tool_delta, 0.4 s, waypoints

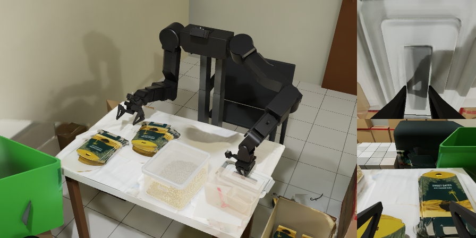R -270 1094 1587, -45 37 -81, -88 -1 48, 99. L 316 1232 1327, 4 100 -7, 55 4 83, 32. Camera 1263, 0 56 83, 100 0 0

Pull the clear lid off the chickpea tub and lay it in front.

R500498501 L502501481506499499514
